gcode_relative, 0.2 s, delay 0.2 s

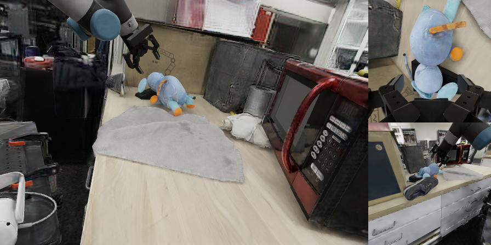R 507 353 164, 60 28 -75, -68 -33 -66, 85. Camera 379 -552 297, 31 88 -36, 95 -26 18

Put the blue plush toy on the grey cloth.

G91 G1 X-0.1 Y0.1 Z0.3
